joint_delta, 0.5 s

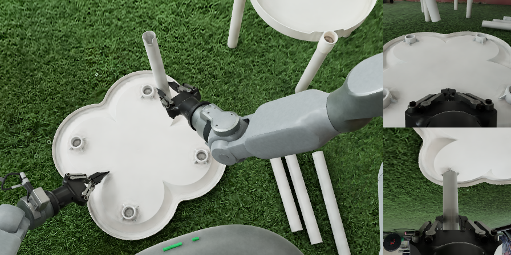R joints 8 63 -98 81 -83 -25 -32, 583 -44 172, 76 33 -56, -38 93 4, 28. L joints 32 -57 48 -34 -42 -34 37, 441 158 22, 34 -77 -53, -92 -40 -1, 0. Camera 119 8 1248, 30 -8 -95, -26 -96 0

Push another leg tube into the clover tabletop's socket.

R415563557341395426532472 L502500494500504501502500
